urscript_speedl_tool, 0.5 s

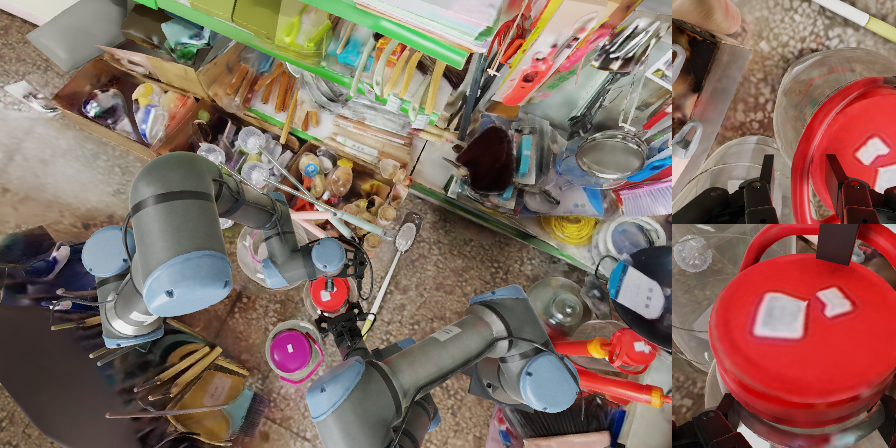R -8 1271 63, -30 64 71, 92 0 39, 81. L -17 1206 154, 0 100 0, -1 0 -100, 37. Camera 1509, 0 97 24, 100 0 0

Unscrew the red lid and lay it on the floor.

speedl(in_tool([0.000, 0.001, 0.000, 0.00, 0.00, 0.00]), a=5) # right
rq_move(109) # right
speedl(in_tool([-0.008, -0.001, -0.001, 0.00, 0.00, -0.08]), a=5) # left
rq_move(219) # left
